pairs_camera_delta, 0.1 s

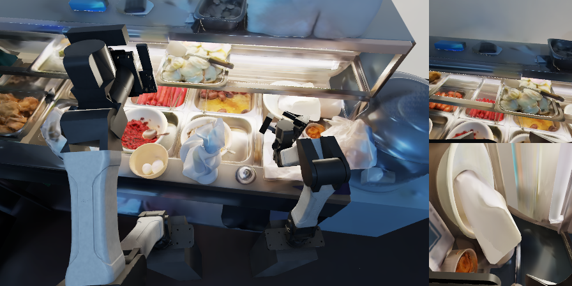R 367 -81 962, 48 -62 61, 19 -61 -77, 70. L -189 -161 555, -3 -70 71, 100 -6 -1, 74. Camera 842, -2 -55 -83

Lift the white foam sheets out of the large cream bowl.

R: position x=+9 y=+6 z=-1 rotation rx=-2.5 ry=-0.9 rz=-0.5 grip=-1 | L: position x=+0 y=+0 z=+0 rotation rx=+0.1 ry=+0.0 rz=+0.0
